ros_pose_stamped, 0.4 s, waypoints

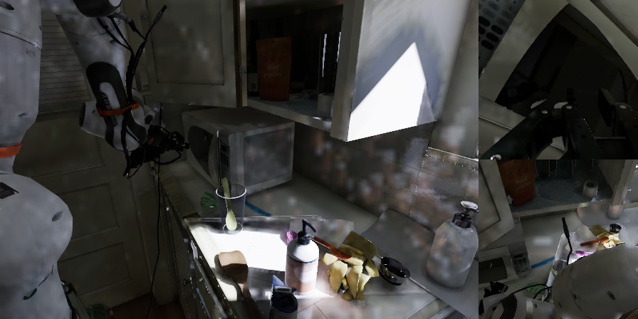R 536 406 194, 87 -2 -49, -23 87 -43, 29. Camera 38 -394 511, 65 66 -38, 71 -71 -3
pose: {position: {x: 0.5357, y: 0.4057, z: 0.1940}, orientation: {x: -0.214, y: 0.837, z: -0.135, w: 0.486}}
gripper: {position: 0.0291}

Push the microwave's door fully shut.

pose: {position: {x: 0.4699, y: 0.3918, z: 0.2135}, orientation: {x: -0.199, y: 0.834, z: -0.148, w: 0.493}}
gripper: {position: 0.0872}
